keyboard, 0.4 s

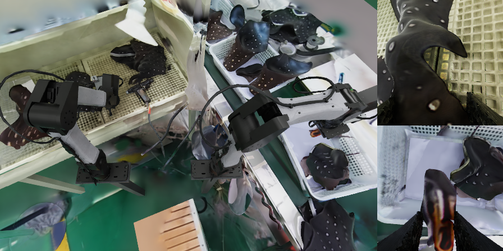R 477 638 285, 39 91 12, 30 0 -95, 35. L -426 790 509, -65 61 45, 75 40 54, 67. Camera 880, 0 91 42, 100 0 0

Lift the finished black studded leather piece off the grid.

R> x35 L> d7 r49 s6 x40
